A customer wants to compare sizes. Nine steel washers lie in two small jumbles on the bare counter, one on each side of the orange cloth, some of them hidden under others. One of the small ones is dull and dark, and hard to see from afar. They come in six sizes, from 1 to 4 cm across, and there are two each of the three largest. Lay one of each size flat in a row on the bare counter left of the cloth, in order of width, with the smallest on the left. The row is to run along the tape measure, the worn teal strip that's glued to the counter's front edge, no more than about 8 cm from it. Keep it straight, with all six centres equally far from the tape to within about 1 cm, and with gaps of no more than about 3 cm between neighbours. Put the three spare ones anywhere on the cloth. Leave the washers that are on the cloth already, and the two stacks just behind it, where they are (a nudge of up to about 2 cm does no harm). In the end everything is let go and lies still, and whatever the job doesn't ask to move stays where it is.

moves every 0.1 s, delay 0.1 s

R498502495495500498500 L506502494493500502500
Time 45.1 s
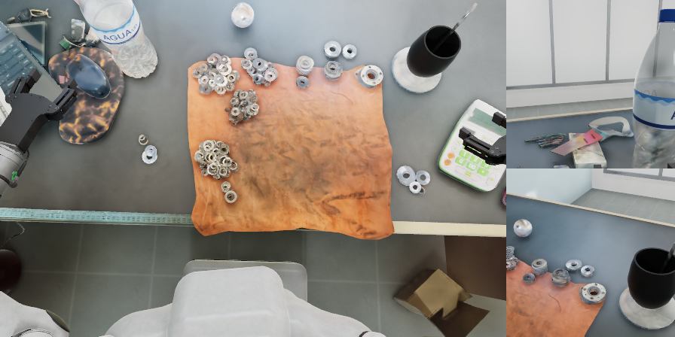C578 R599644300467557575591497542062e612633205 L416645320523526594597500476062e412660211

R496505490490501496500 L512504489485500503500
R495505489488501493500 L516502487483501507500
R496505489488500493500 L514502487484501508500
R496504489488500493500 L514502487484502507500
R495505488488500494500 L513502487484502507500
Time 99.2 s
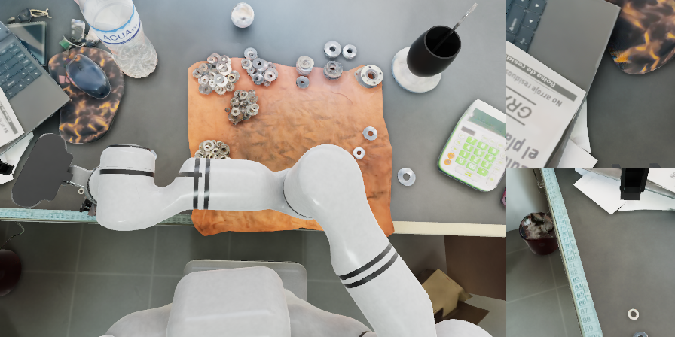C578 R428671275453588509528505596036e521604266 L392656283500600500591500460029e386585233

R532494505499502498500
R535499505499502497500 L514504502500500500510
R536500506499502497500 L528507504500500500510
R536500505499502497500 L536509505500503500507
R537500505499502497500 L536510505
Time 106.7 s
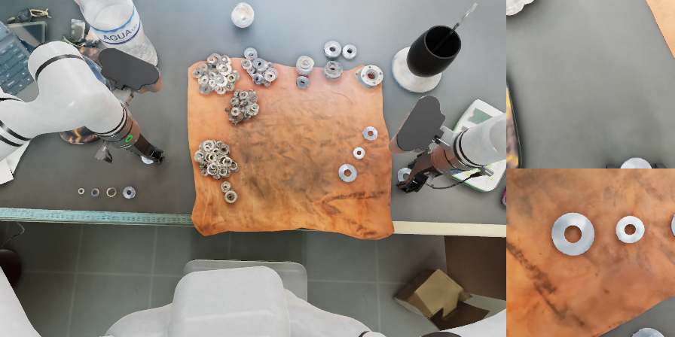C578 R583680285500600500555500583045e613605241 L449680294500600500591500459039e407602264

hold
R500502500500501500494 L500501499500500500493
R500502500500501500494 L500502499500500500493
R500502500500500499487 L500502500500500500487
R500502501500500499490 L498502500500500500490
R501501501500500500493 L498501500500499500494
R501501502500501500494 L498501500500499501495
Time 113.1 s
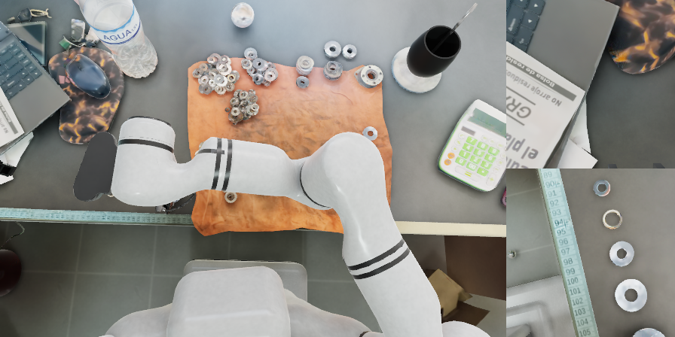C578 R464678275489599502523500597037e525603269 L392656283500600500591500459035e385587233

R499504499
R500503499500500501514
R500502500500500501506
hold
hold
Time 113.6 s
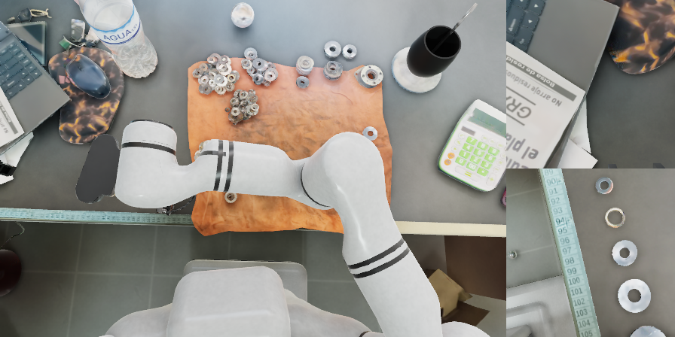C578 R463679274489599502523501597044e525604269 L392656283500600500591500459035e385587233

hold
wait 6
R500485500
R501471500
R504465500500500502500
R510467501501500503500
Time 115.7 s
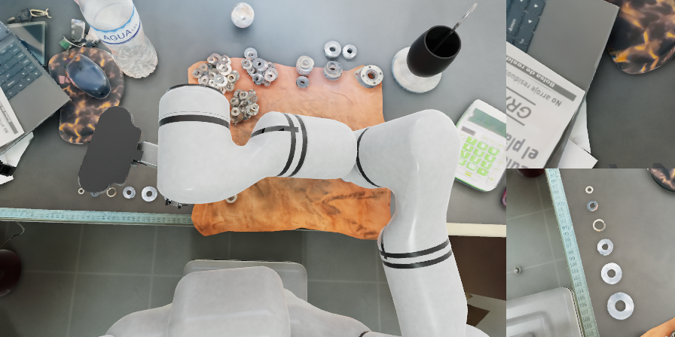C578 R472653275480598505524500597043e537592273 L392656283500600500591500459035e385587233

hold
hold
hold
hold
hold
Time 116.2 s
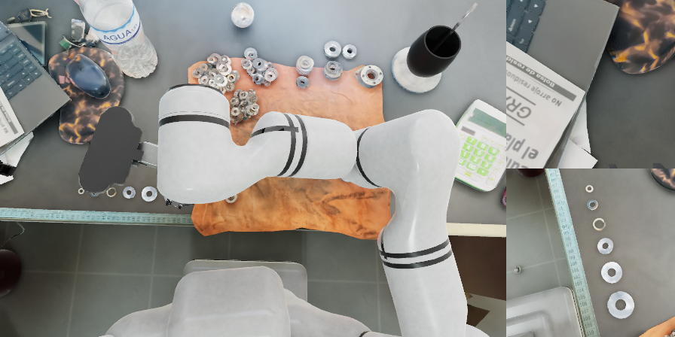C578 R472653275480598505524500597043e537592273 L392656283500600500591500459035e385587233

hold
hold
hold
hold
hold
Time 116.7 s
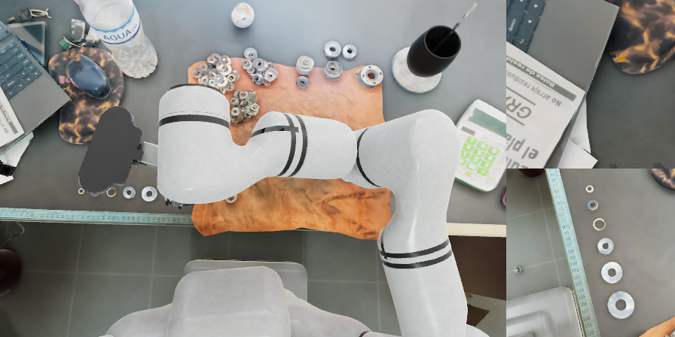C578 R472653275480598505524500597043e537592273 L392656283500600500591500459035e385587233

done
